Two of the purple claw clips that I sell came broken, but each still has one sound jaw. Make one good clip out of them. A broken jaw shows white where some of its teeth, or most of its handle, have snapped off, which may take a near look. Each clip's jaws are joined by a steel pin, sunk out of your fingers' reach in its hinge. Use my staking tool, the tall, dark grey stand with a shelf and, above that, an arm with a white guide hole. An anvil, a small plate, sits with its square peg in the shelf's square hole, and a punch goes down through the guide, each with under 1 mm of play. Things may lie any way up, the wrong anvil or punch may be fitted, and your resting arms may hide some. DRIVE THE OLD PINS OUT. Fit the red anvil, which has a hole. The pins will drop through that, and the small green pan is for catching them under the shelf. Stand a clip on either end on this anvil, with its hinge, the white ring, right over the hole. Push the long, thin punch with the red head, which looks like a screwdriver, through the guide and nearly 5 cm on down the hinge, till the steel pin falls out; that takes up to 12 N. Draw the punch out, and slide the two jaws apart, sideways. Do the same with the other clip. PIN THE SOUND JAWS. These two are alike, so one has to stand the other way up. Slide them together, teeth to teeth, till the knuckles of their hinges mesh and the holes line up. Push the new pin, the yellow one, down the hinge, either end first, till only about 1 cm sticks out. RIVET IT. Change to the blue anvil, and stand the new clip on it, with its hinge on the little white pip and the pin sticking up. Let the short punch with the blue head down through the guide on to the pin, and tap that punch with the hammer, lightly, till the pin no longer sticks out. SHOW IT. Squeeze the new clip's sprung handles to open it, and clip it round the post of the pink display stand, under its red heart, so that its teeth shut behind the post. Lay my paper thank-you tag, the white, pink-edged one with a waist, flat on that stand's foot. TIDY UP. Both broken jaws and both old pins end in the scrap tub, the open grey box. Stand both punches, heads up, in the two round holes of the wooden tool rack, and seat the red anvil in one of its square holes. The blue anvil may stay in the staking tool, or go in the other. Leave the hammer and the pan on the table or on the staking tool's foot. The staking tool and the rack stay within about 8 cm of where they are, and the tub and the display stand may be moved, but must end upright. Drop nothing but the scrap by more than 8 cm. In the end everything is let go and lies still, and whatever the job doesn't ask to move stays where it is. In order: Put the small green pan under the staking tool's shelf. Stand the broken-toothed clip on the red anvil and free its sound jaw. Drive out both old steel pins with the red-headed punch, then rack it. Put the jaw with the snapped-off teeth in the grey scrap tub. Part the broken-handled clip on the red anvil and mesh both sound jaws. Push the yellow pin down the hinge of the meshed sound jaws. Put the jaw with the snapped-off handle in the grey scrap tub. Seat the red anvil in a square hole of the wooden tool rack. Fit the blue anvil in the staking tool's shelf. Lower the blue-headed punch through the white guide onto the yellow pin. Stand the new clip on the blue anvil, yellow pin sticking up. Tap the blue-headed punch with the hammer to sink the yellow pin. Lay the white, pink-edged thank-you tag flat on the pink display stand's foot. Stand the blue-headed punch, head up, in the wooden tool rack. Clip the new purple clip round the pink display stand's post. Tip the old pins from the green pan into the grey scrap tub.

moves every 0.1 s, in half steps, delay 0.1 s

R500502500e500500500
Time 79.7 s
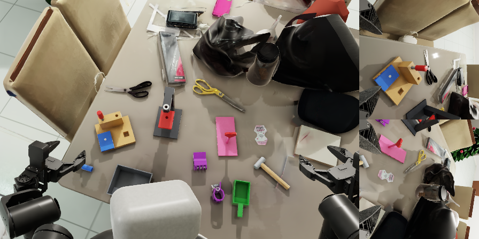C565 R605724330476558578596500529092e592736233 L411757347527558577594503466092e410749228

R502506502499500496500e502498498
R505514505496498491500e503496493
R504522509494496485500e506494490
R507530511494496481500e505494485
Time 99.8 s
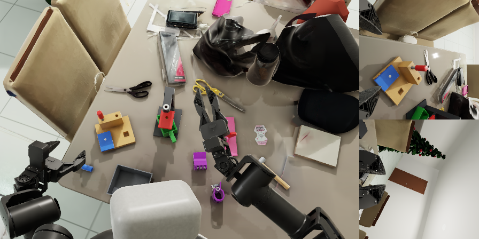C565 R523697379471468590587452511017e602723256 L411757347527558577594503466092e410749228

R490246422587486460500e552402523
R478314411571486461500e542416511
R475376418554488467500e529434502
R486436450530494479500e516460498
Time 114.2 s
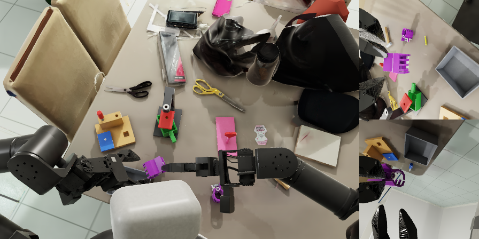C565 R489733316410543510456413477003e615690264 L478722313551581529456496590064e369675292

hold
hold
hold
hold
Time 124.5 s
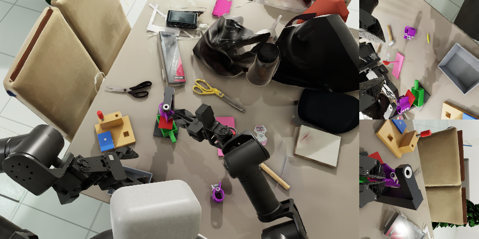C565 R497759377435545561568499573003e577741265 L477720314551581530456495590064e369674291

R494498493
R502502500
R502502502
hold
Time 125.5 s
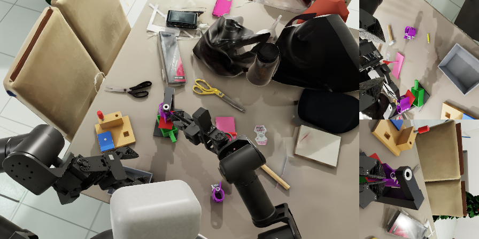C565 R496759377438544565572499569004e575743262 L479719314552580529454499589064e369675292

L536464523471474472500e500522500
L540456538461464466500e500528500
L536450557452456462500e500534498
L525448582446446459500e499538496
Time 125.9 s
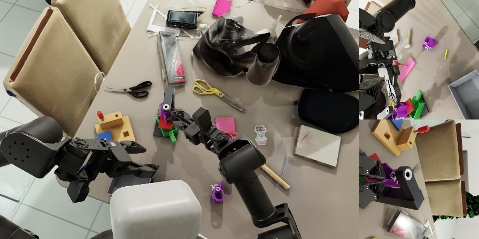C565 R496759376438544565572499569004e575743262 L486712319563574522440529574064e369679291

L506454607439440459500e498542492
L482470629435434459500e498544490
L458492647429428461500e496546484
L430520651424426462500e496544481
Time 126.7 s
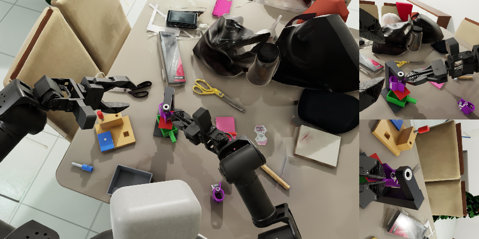C565 R496759376438544565572499569004e575743262 L465715372576559528464573443064e367696285

L362634550423438479500e493532471
L370634522428444480500e496526472
L387622501436450482500e496522474
L404608485443458484500e497518476
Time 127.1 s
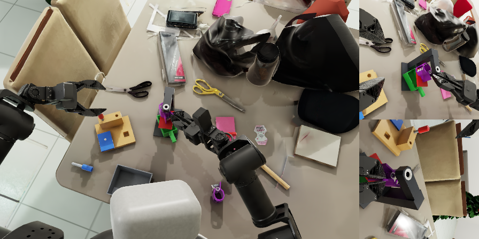C565 R496759376438544565572499569004e575743262 L438741380573563527508532406064e366702280

L423584479454466486500e497514480
L444560480467476491500e497510486
L468534487482488494500e498506492
L488510494493496497500e499502496
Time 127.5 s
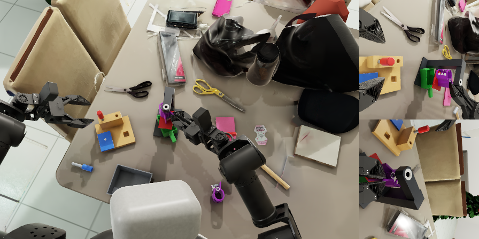C565 R496759376438544565572499569004e575743262 L424758376573564524530500405064e366705276

hold
hold
hold
hold
L502500500500500500475
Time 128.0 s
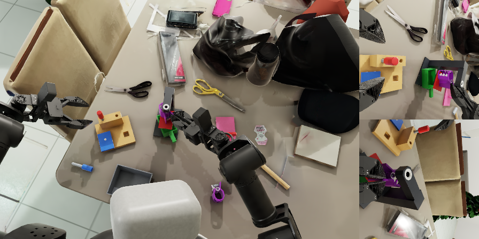C565 R496759376438544565572499569004e575743262 L423758376573564523531500405064e366705276

L500500500500500500475
L500500500500500500481
L500500500500500500493
hold
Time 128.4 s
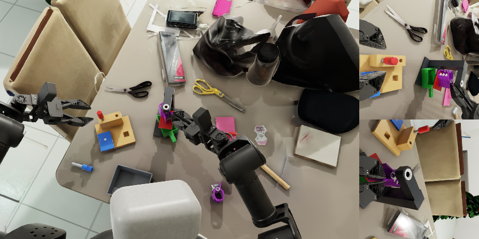C565 R496759376438544565572499569004e575743262 L424758376573564523531500405041e366705276

hold
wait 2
L522520507
L544538513
L547536508
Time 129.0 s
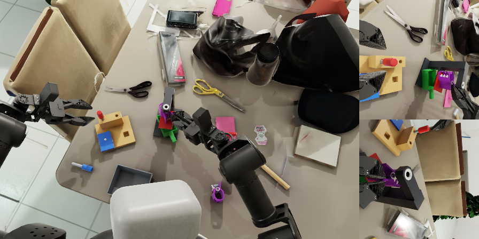C565 R496759376438544565572499569004e575743262 L426760377573564524531500405040e367707277

L526520504
L512508506
L505504503500498500460
L502502502500500500460
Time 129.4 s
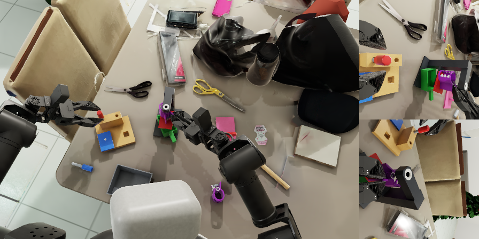C565 R496759376438544565572499569004e575743262 L431764378573564524531500405029e369710279

L502500498500500500471
L500500500500500500482
L500500500500500500482
L500500500500500500482
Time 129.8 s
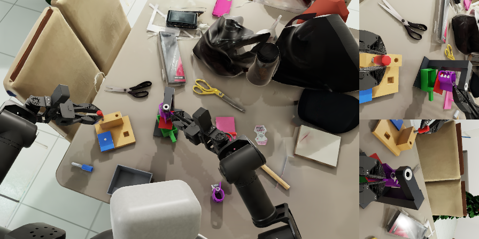C565 R496759376438544565572499569004e575743262 L431764378573564524531500405018e369710279

L502498502
L503496503
L503480503
L502466502
L500440502
L498424500
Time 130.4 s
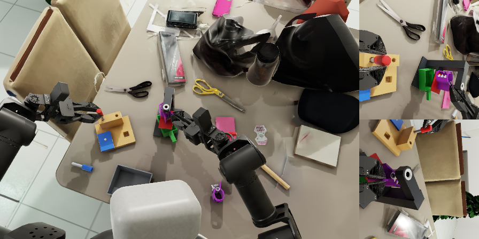C565 R496759376438544565572499569004e575743262 L431760378573564523531499405018e369708279

L498416502
L498416500
L500448500
L498480502
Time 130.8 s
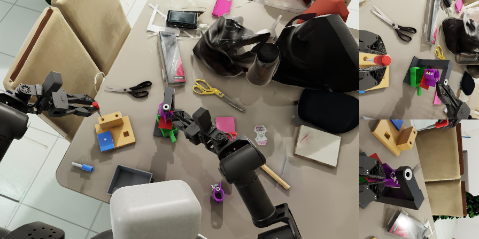C565 R496759376438544565572499569004e575743262 L431745378573564523531499405018e367704280

hold
hold
L509498502500502498490e503504505
L535488508499506496490e516510523
L571474515498512492490e533518546
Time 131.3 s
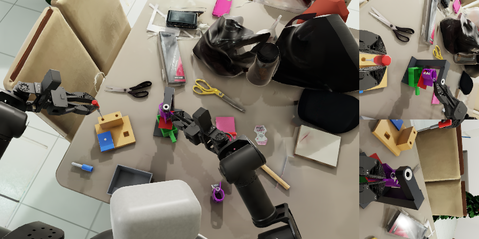C565 R496759376438544565572499569004e575743262 L433744379574564523530499405018e368703282

L605456519500520490490e550518566
L632438521500526490490e567508585
L653420514500530492490e582494596
L661406506502532498490e590476598
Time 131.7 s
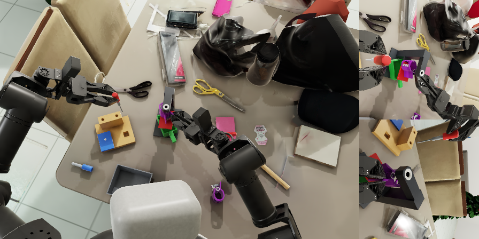C565 R496759376438544565572499569004e575743262 L455734382580559510515496401018e378705295

L657400495505534503490e595458593
L644402483506532507490e592446579
L620414479506528509490e582444563
L590432479506520509490e563450543
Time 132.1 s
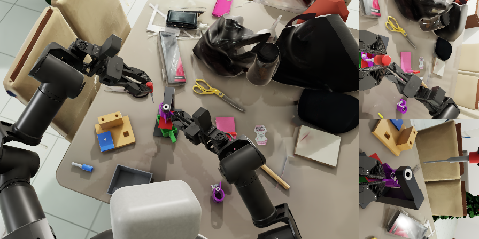C565 R496759376438544565572499569004e575743262 L485716379579561493492498400018e396698312

L553458488503512505490e538468524
L519484496e514486509
hold
hold
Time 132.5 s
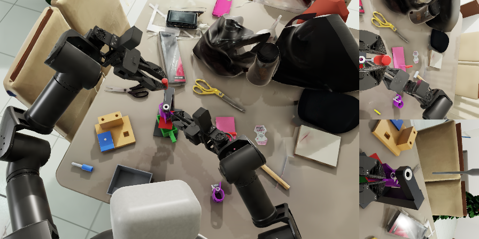C565 R496759376438544565572499569004e575743262 L494709377576564488485499401018e404692317

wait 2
L500530500502498500490
L502560500
L501574496498500502490
L502572498
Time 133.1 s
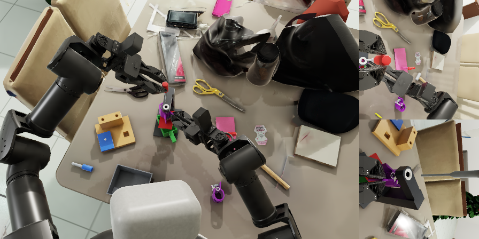C565 R496759376438544565572499569004e575743262 L494716377576564489486501401018e403696316

L500574500
L498576498
L498548498
L498522498
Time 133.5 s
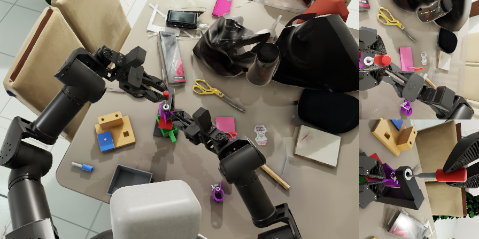C565 R496759376438544565572499569004e575743262 L495729377576565489485500401018e402702314

L500508502
L498510502
L498510500
L498514498
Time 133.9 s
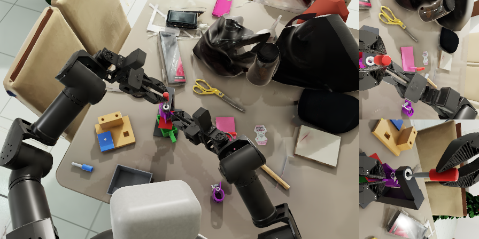C565 R496759376438544565572499569004e575743262 L495731377576564489485500401018e402703313

L498520498
L496522499
L494528499
L494532499
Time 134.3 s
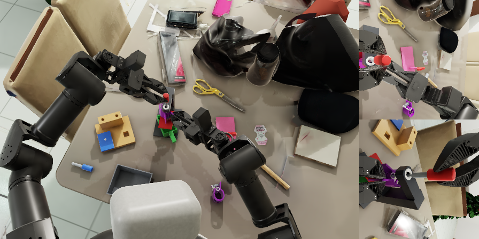C565 R497759376438545565572499569003e575743262 L495732377576564489485502401018e402704313

L494532499
L496524499
L496524499
L496526501
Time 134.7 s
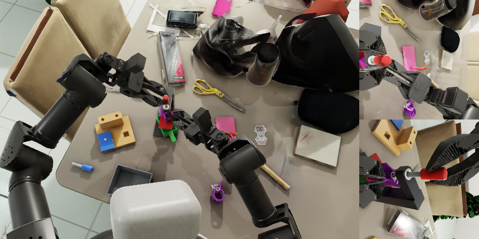C565 R497759376438545565572499569003e575743262 L494735377576564489484501401018e402705312

L496528501
L496532501
L498526500
L498524500
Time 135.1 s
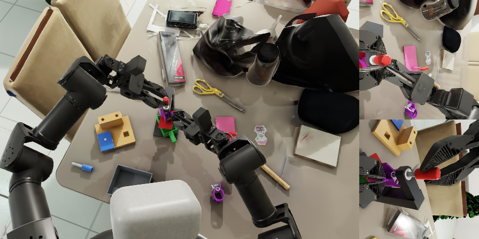C565 R497759376438545565572500569003e575743262 L494738377576564489485501401019e402706312

L496524501
L496524501
L498520500
L498522500
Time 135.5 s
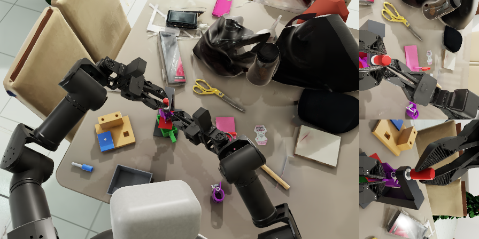C565 R497759376438545565572500569004e575743262 L494741377576564489485501401019e402707312

L498518500
L498512500
L498510500
L498508500
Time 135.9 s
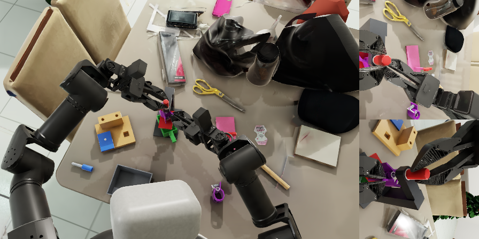C565 R497759376438545565572500569004e575743262 L494743377576564489485500401018e402708311

L498506500
L500506500
L500506500
L498506500
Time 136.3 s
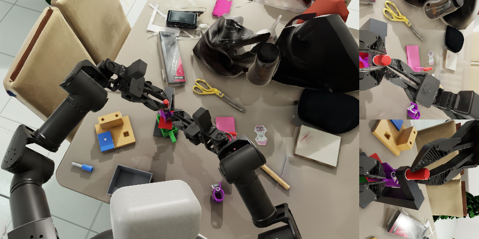C565 R497759376438545565572500569004e575743262 L494743377576564489485500401018e402708311

L498506500
L500506500
L500506500
L498506500
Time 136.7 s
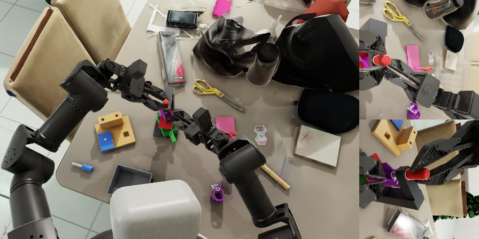C565 R497759376438545565572500569004e575743262 L494743377576564489485500401018e402708311

L498506500
L500506500
L502500500
L506496501
L506484501
L504474499
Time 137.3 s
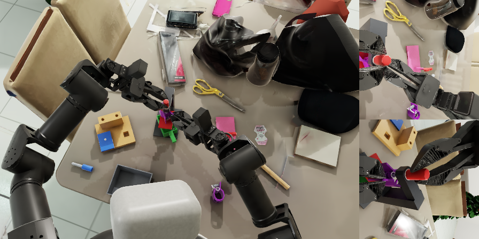C565 R496759376438544565572500569004e575743262 L494743377575565489486500401018e402708312

L504462499
L504458501
L504458501
L504458499
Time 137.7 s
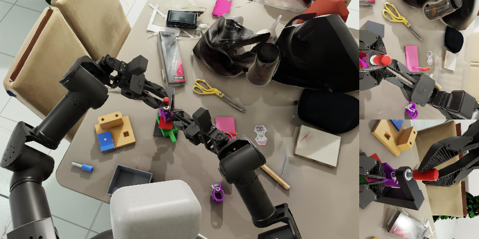C565 R496759376438544565572500569003e575743262 L494738377575565489486499401018e402705313

L502442500
L500426500
L500448500
L502480500
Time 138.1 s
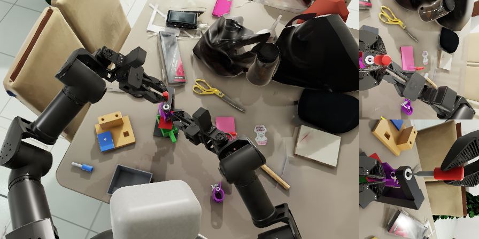C565 R497759377438544565572499569003e575743262 L494727377575565489486500401018e402702314

L502496498
L502496498
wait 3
R507500503
R516500509
R521500512
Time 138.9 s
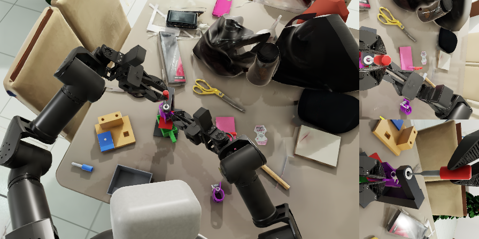C565 R497759377438544565572500569003e575743262 L495727377575565489485500401018e402701314

R522500514
R520496499
R522494487
R515490478
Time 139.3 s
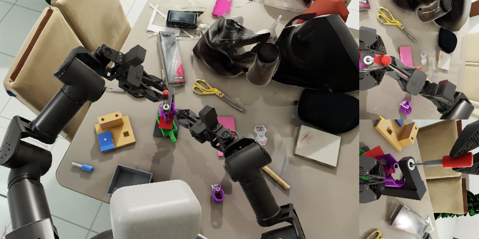C565 R502759378439545565572499569003e577742262 L495726377575565489485500401018e402701314

R513486476
R510486481
R510488479
R509490475
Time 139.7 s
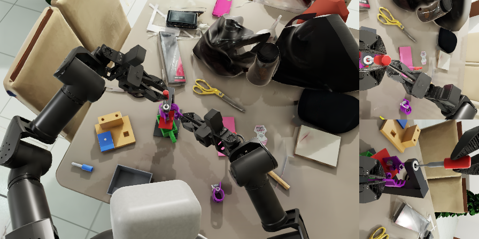C565 R506758374439545565572499569003e580742258 L495726377575565489485500401018e402701314

R510490473
R510492473
R507492478
R502484481500496502497
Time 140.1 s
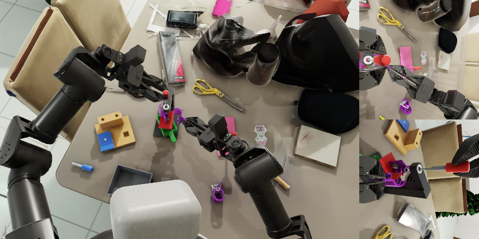C565 R509757369439545565572499569003e583741254 L495726377575565489485500401018e402701314

R501476479500492502497
R504472481502492500497
R504472481502492500497
R499472480502492502497
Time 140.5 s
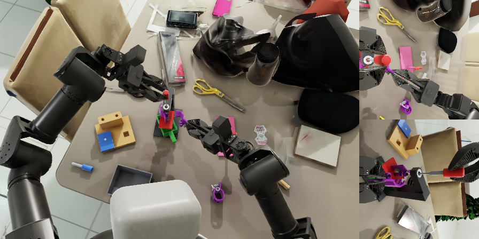C565 R510753365435545561569500573003e586739252 L495726377575565489485500401018e402701314

R502472481500492502497
R500478484500494500497
R501474485502490500497
R496470481502482502497
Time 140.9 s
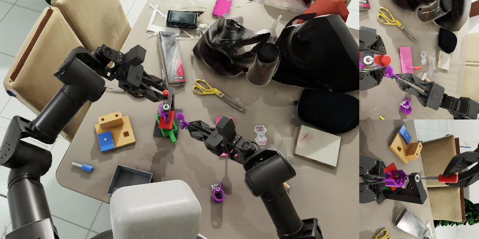C565 R511750361433546558565501576004e589737252 L495726377575565489485500401018e402701314

R498468484502482502497
R500474484502484500497
R498480490502488500497
R498488498
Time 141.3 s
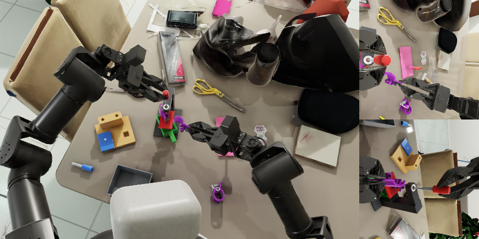C565 R511745357426545550556500583004e593734253 L495726377575565489485500401018e402701314

R496494501
R496496499
R496496499
R496496499
R496498499
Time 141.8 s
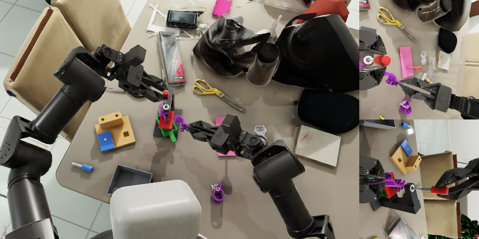C565 R511744357425545549555500584004e594733254 L495726377575565489485500401018e402701314

hold
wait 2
R496500501500498502497e498502498
R490506502501492506497e498502500
R486518503499486506497e499500504
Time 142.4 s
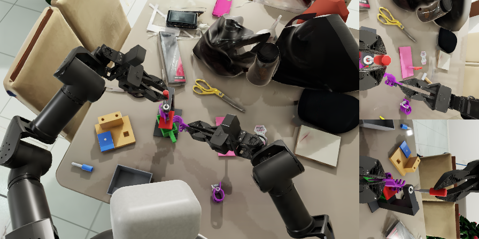C565 R509744357424544548553500585004e594733254 L495726377575565489485500401018e402701314

R483532498499478506497e498498511
R482542494502472508497e499498513
R488560482499468504497e497498513
R495574468500464500497e497498515
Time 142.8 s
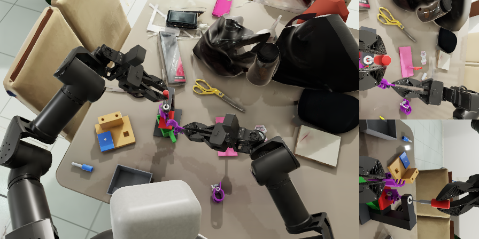C565 R505750356414538533536502593004e593733256 L495726377575565489485500401018e402701314

R504582456502462498497e497498515
R514590444499462494497e497496515
R521588440498462490497e497496515
R526580443498466490497e497496513
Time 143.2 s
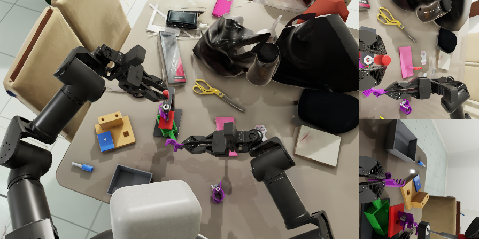C565 R507768343409541504504500600004e593732259 L495726377575565489485500401018e402701314

R524562453498476492497e500498508
R518540469497486495497e500498502
R509516488497494497497e500500502
R504504499
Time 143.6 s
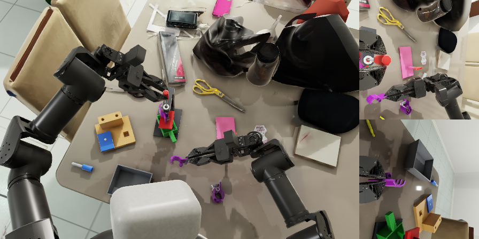C565 R510776337410544492492501600004e592732261 L495726377575565489485500401018e402701314

hold
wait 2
R500512500
R500524500502500500497
R500532498
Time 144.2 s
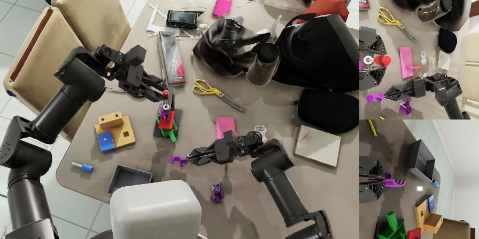C565 R510777337411545492492501600004e592732261 L495726377575565489485500401018e402701314

R499524496500500498497
R499516496
R500510498
R500508498500500500514
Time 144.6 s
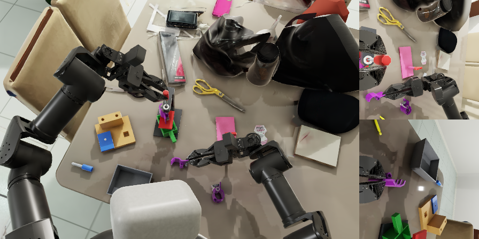C565 R510781337411545492492501600004e591733261 L495726377575565489485500401018e402701314

R500504498500500500511
R500504498500500500509
R500504498
R500504498
